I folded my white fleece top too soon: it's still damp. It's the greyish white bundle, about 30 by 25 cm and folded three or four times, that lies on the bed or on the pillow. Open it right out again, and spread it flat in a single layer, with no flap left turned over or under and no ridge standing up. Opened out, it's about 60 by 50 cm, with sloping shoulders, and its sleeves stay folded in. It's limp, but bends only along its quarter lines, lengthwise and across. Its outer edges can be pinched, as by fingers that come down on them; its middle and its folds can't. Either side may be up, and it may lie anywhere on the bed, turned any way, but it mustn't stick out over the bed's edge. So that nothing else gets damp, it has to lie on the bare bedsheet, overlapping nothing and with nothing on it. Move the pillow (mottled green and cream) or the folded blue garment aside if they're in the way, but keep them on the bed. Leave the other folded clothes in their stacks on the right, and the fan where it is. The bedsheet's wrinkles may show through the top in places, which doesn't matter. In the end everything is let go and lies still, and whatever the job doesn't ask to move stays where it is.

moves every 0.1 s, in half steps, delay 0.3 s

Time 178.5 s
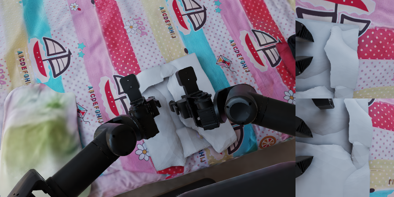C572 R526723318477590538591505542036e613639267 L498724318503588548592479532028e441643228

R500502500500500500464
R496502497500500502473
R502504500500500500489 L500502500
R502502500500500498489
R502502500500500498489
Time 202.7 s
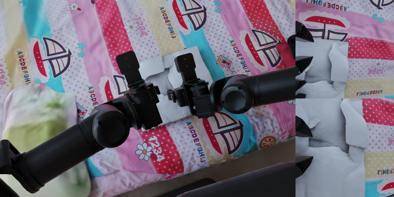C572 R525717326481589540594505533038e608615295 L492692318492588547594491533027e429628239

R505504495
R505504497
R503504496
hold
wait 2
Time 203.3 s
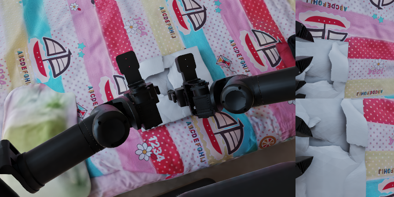C572 R525717326481590540594505533038e608615295 L492692318492588547594491533027e429628239

hold
R502506502
R503510505
R503510505
R500512502
R496514499
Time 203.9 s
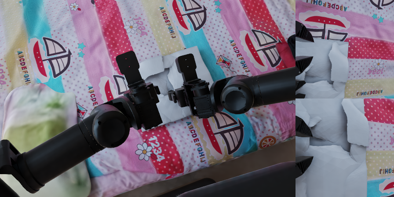C572 R526718326482590540594505533038e608615295 L492692318492588547594491533027e429628239

R496512499
R496510499
R496512501
R496512501
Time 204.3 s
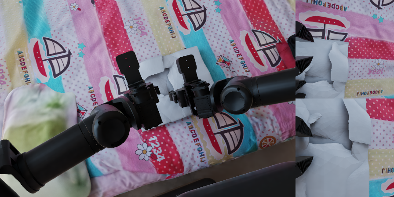C572 R527721326482590539594505533038e607616295 L492692318492588547594491533027e429628239

R498512500
R500500500
R500500500
R500498500
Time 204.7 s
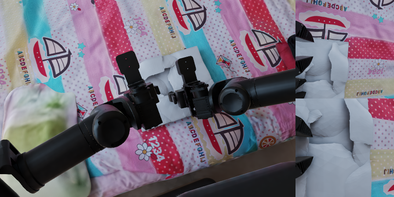C572 R526723326482590540594505533038e606617295 L492692318492588547594491533027e429628239

hold
hold
R500500500500500500462
R500500500500500500462
R494500499500500500472
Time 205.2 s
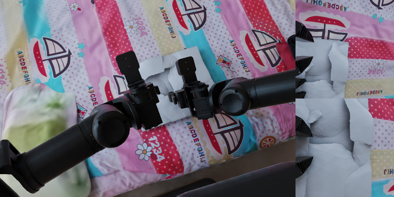C572 R526723326481590540594505533038e606617294 L492692318492588547594491533027e429628239

R502504502500500498489
R502504500500500500491
R502502500500500500491
R502502500500500500491
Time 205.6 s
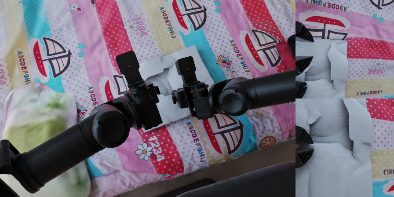C572 R526723326481590540594505533010e606617294 L492692318492588547594491533027e429628239

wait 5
R508472503
R516444504498500498491
R517428508
R510422512
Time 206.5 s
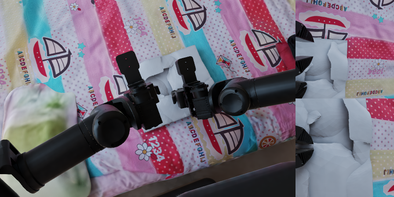C572 R526722326481590540594505533010e607616295 L492692318492588547594491533027e429628239

R516424514497498506491
R518426515497498510491
R510454514499500506491e532482486
R497482506e511502492
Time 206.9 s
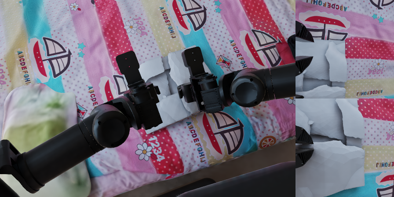C572 R531709327482591538594505533010e614610295 L492692318492588547594491533027e429628239

R493494503
R497496504
R497496504
R497496504
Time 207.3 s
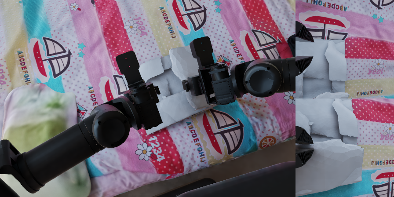C572 R533702328479591536594509533010e619605293 L492692318492588547594491533027e429628239

R497496504
R498498502
hold
hold
hold
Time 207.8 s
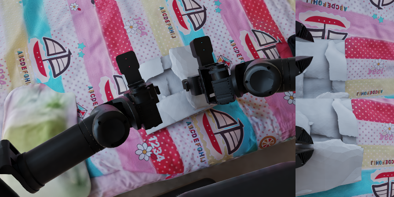C572 R533702328479591536594509533010e620605293 L492692318492588547594491533027e429628239

R517472508497498508491
R534446515492498515491
R551438525492500515491
R553444524494498515491
R559454525494498515491
R561464525494498515491
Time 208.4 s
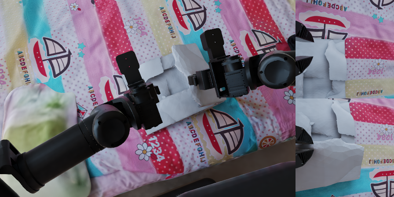C572 R537696330472590532593516534010e626600290 L492692318492588547594491533027e429628239

R544478520497500510491
R548486521497502508491
R555484522494498513491
R552490521497500508491
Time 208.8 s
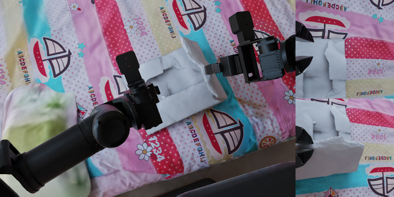C572 R548687334462588527589528535010e636592282 L492692318492588547594491533027e429628239

R549496523497502508491
R555498522494498513491
R555500522497500508491
R552506521497502508491
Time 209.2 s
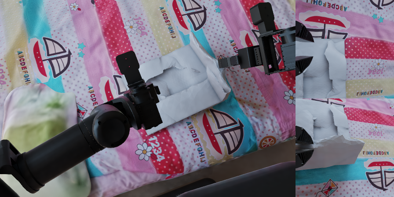C572 R557685337455586524587536535010e640588278 L492692318492588547594491533027e429628239

R557512522496500514491
R554514520497502508491
R552524515495502507491
R554528518494498513491
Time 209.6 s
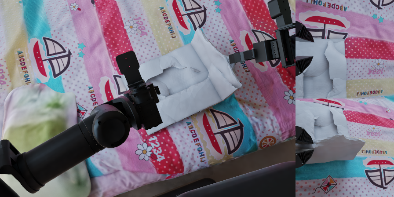C572 R567685342447582521582545535010e642587275 L492692318492588547594491533027e429628239

R550526515495500507491
R544532514497502508491
R546540517496500514491
R545538510495500507491
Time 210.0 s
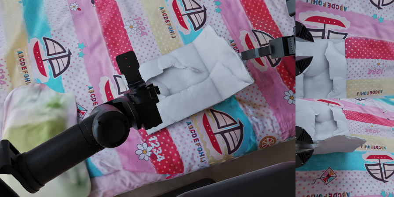C572 R577689345440578519578552535010e642589276 L492692318492588547594491533027e429628239

R541542512497502508491
R538550514496500512491e473548518
R537546507495500505491e478542513
R529544508497502508491
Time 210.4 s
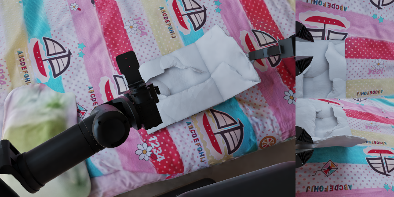C572 R585695348434573516573559534010e639592279 L492692318492588547594491533027e429628239

R525548508497502510491
R525550506497502508491
R514530502
R510526499498500502491
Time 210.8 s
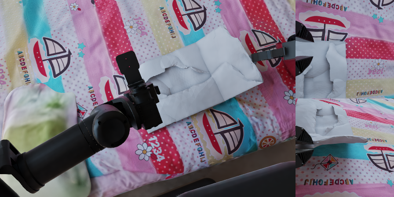C572 R591703351428568515568565534010e634601282 L492692318492588547594491533027e429628239

R508528501497500504491
R510530499497500504491
R510524499
R510522497498502502491
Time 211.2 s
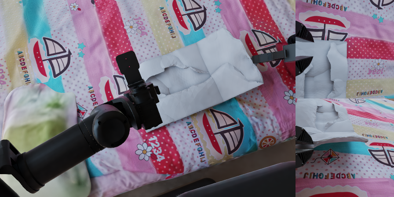C572 R593709352426565514566568533010e627608285 L492692318492588547594491533027e429628239

R507520497
R507520497
R506518499500500502491
R504514499
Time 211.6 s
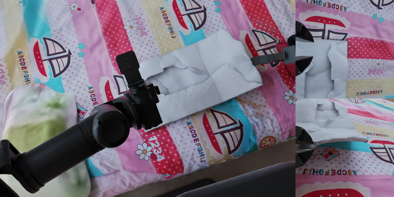C572 R594713352424564514564570532010e621614287 L492692318492588547594491533027e429628239

R504510499
R503504496e486512502
R503502496e488510500
R503502496e488510502
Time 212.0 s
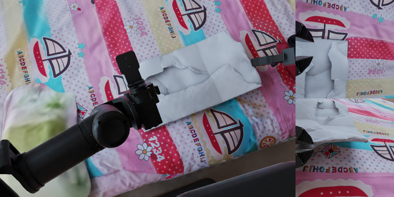C572 R595716352423563514563571532010e616618288 L492692318492588547594491533027e429628239

R503502496e486510502
R502502498e486510502
Re486510502
Re488508502
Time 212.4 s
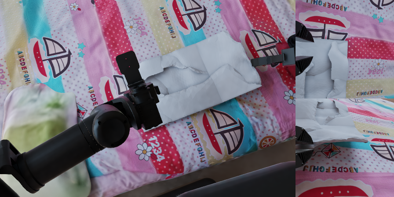C572 R595716352423563514563571532010e616619288 L492692318492588547594491533027e429628239

Re488508502
Re488508502
Re487508504
Re488508502
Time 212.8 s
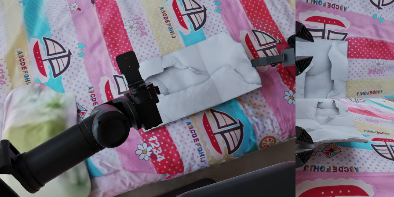C572 R595716352423563514563571532010e616619288 L492692318492588547594491533027e429628239

Re487508504
Re487508504
Re487508504
Re487508504
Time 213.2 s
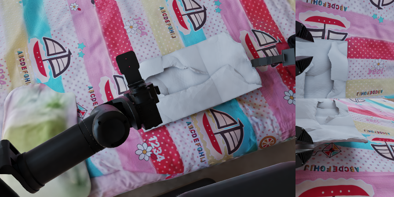C572 R595716352423563513563570532010e616619288 L492692318492588547594491533027e429628239

Re488508502
R500496500500500502537e493502503 L510506501500502500512
R502494498500500502537e500500502 L520512503500502500512
R506488499500498500530 L526516504498502500509
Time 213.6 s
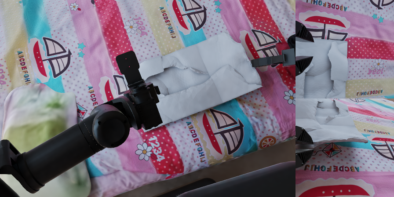C572 R595716352423563513563570532010e616619288 L492692318492588547594491533027e429628239

R510478501500500500513 L524518501
R510464501503496496500 L524518501500502502500
R506450501505490497500 L524520501
R485458504511478493500 L524520501498504500500
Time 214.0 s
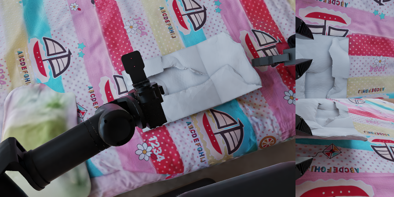C572 R596715352423562513563571532043e618617288 L496694319492588547594491532038e432629241

R471474506516470488500 L524518503e516498516
R460478509516468488500 L524518503e520498517
R464478509516468488500 L523516505500502502500
R464480511516468488500 L522516503500504502500
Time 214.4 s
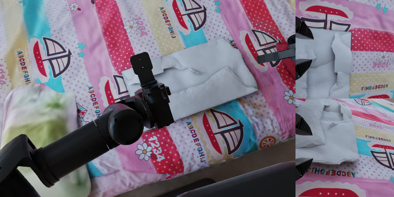C572 R596708352426566508563565543045e625608287 L501697320493588547595492530039e436630242

R464480511516468488500 L522516505
R464480511518468488500 L522518505
R462480509518468490500e501488504 L524518503500502502500
R464480509516470488500 L524518501
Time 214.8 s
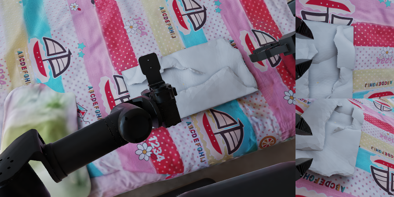C572 R590704353432573499556553564045e626604289 L505700321493588547595492529039e440630245

R462478509516470488500 L524518501500504502500
R462480509516468488500 L524518501
R464484509516468488500 L524518501
R459488506516468488500 L524518501498502500500
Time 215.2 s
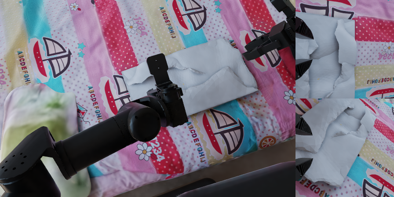C572 R583701355440580493543540581045e625601291 L510703322493588547596493527039e444631247

R457488506516468490500 L524518501
R455490504516468490500 L522520503500502502500
R457494504516468488500 L520524501500504502500
R455496502516468488500 L514526500
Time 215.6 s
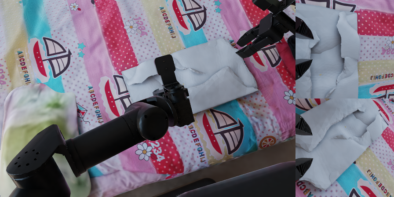C572 R576699356450586489526526593045e623598293 L515706323493588547596493526039e449632248

R453498501516468488500 L508528499
R458500500516470490500e487504508 L506528499
R464498499513474492500e489506505 L502524498
R470500496509480493500 L500520498
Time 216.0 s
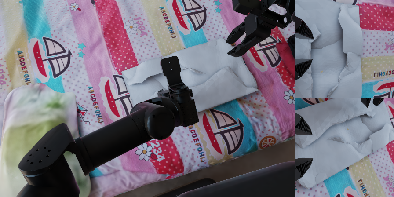C572 R568698357462592489505514599045e620596296 L518711324494588547597494524039e453633249

R480500495505490497500 L500512498
R486500500505492497500 L503510496
R488500502505490495500 L502510498
R482498499505488497500 L502512498
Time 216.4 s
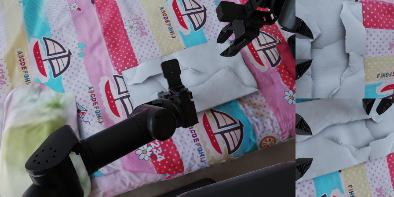C572 R562699357469595491489506599045e618597297 L518715324494588547597494524039e455634249

R484498500505490497500 L502510498
R486500500505490497500 L502510498
R484500500507490497500 L500510498
R488498500504492499500 L500508498
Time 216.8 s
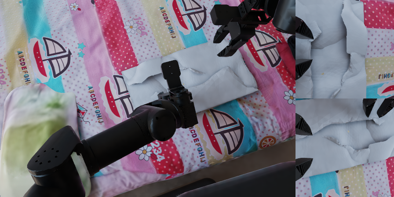C572 R560699357472596492483503598045e616596298 L519717323494588547597494524039e456634248

R494498499 L502504498
L502502498
hold
hold
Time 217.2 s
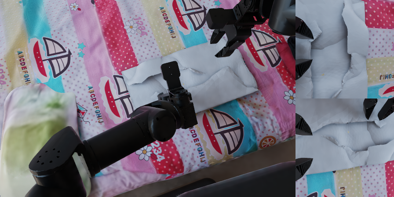C572 R558699356475596493477501597045e615596299 L518718323493588547597494524039e456635248

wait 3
L500506500
L500510500
L500512498
L500508500
L500508500
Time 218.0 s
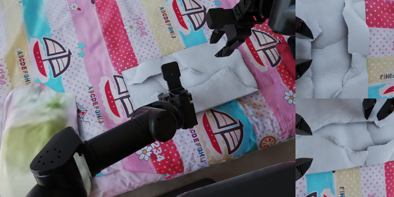C572 R558699357475596493477501597045e615596299 L519719323494588547597494524039e457635248

L500510500
L500512498
L498508500
L498508500
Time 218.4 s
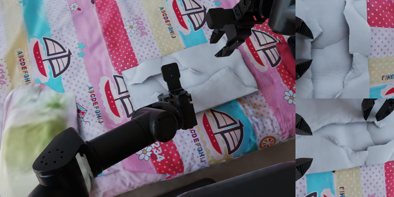C572 R558699357475596493477501597045e615596299 L519721323494588547597494524039e458635248

L500510500
L500512500
L500508500
L498510498
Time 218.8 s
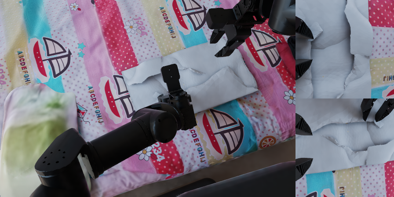C572 R558699357475596493477501597045e615596299 L519722323494588547597494524039e459636248

L500500500
L500500500
hold
hold
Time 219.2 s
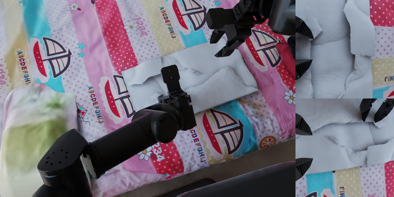C572 R558699357475596493477501597045e615596299 L519724324494588547597494524039e459636248

L500500500500500500460
L500502500500500500460
L500502500500500500471
L502502498500500498490
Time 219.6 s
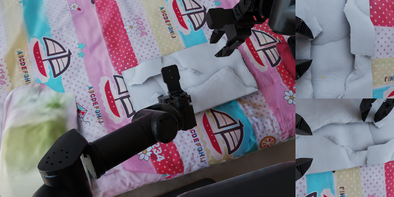C572 R558699357475596493477501597045e615596299 L519724324493588547597494524034e460636248

L502502498500500498491
L502502498500502500491
L502500498500500500491
hold
